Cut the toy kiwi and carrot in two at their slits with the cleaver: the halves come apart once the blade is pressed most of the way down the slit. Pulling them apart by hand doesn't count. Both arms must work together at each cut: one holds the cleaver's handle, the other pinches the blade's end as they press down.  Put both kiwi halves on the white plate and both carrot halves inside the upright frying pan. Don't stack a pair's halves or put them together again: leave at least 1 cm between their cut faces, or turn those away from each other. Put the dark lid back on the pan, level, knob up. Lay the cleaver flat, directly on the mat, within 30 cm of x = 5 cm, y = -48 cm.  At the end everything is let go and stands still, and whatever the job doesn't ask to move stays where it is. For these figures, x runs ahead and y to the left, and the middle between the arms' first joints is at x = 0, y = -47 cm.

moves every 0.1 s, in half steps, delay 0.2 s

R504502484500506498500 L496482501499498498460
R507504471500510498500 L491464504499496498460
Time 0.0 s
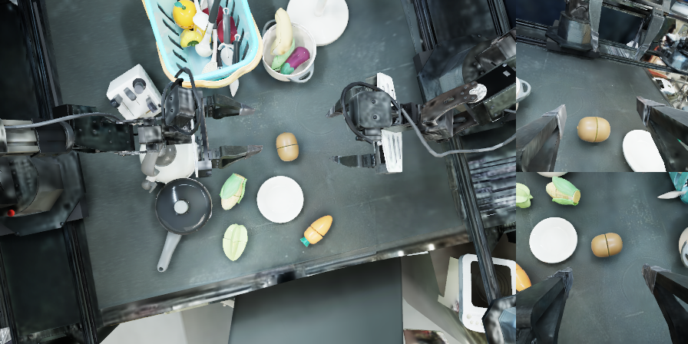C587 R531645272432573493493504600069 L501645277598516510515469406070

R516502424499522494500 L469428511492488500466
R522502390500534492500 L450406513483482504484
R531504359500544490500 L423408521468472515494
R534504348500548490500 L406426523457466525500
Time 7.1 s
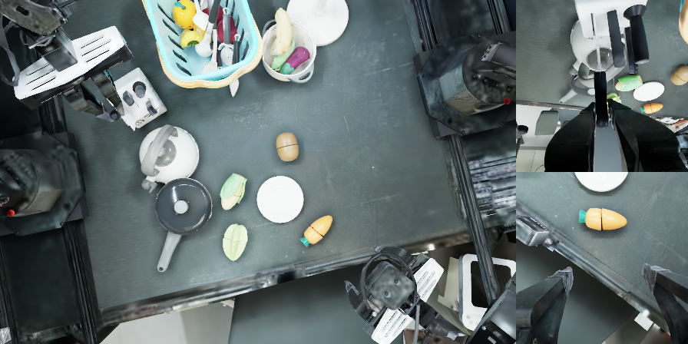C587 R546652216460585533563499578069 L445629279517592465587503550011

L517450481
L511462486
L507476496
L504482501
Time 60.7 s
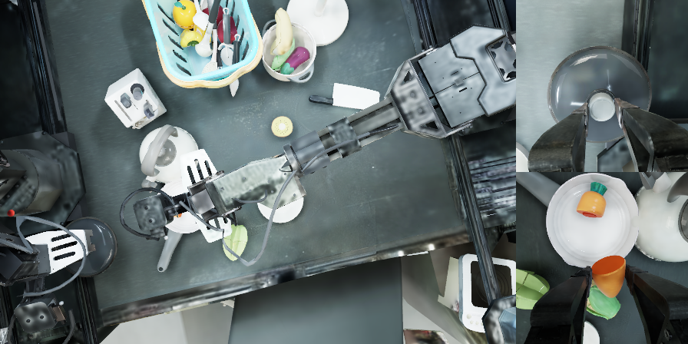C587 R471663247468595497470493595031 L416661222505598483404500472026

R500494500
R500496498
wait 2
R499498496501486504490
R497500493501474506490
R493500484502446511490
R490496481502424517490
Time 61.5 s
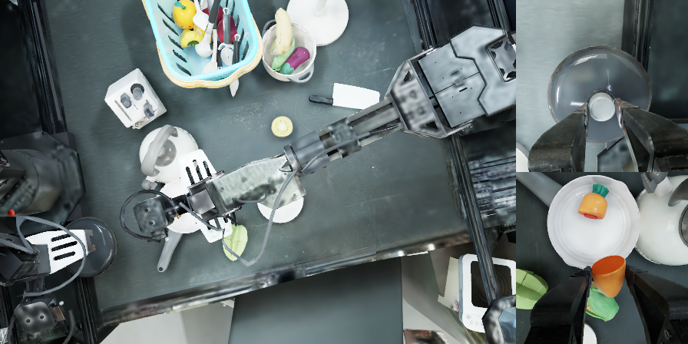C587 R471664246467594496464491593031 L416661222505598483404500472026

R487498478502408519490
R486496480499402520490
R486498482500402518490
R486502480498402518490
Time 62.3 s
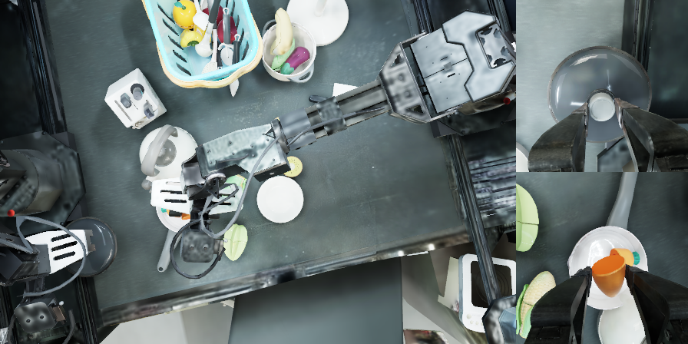C587 R467663237472587460405469499031 L416661222505598483404500472026

R494542492498468500490
R496546499497488497490
R498546501
R499544504
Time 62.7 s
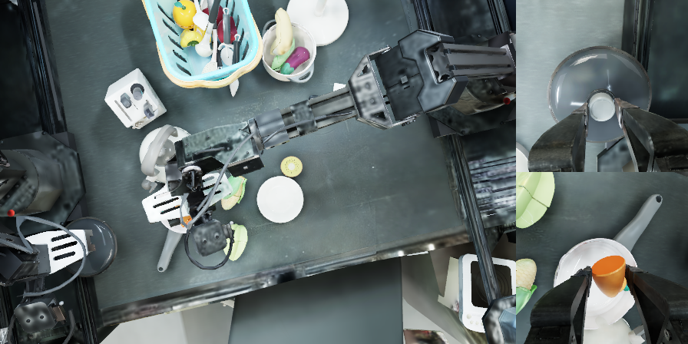C587 R465669235483587453413465466031 L416661222505598483404500472026

R501540504
R505534505499502494490
R507530506499502494490
R507524506499502494490
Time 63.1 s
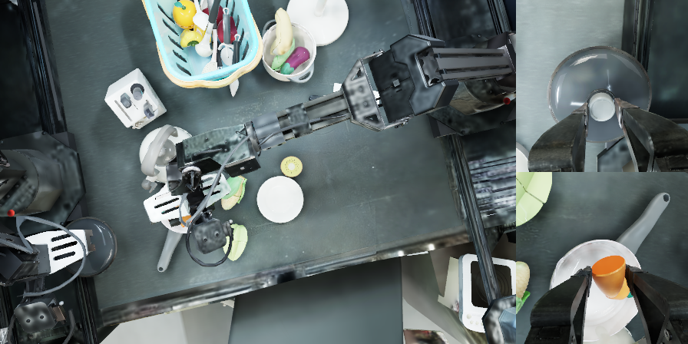C587 R464672234482586452414463466031 L416661222505598483404500472026

R507528506499502494490
R507524506499502494490
R507526506499502494490
R506522508499502494490
R504520507
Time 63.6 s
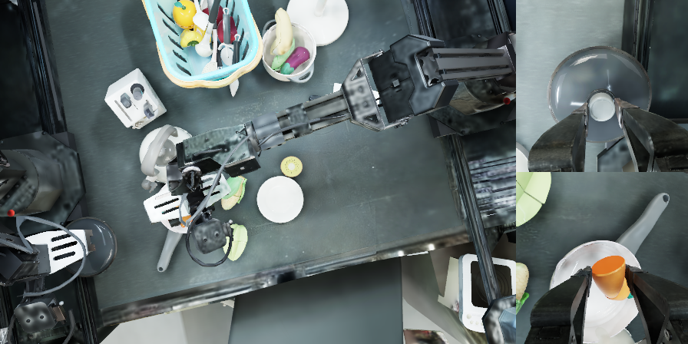C587 R464673234483586452413463466031 L416661222505598483404500472026

R503510505
hold
hold
R500496498
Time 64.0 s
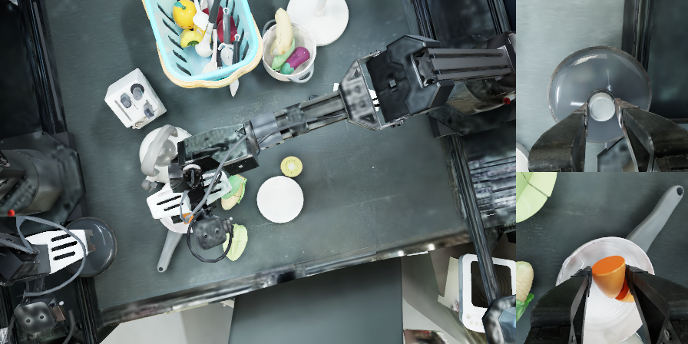C587 R465675235484586452412465466031 L416661222505598483404500472026

R500496498
R500496498
hold
R500498498500500500514
R500498498500500500509
R499496498500500500505
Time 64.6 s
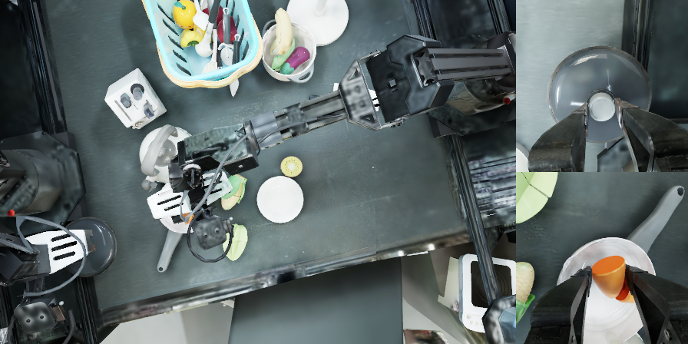C587 R465676235484586452412466467032 L416661221505598483404500472026

hold
R498496500
hold
R498494501
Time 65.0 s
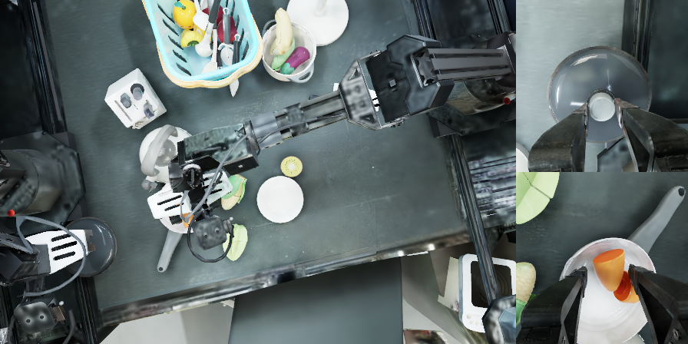C587 R465675235485586452412466467040 L416661221505598483404500472026

R498494501
R501476506
R504458509
R518434521500508498500
R534410529501518496500
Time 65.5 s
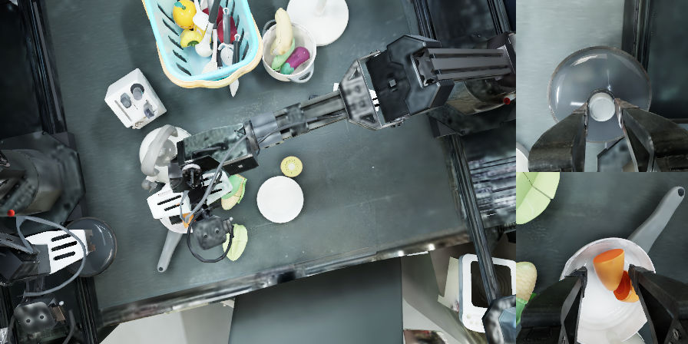C587 R466675235486587452412467466040 L416661221505598483404500472026

R567414547502536490500
R593428557503550486500
R618450565505560481500
R631466570507564479500
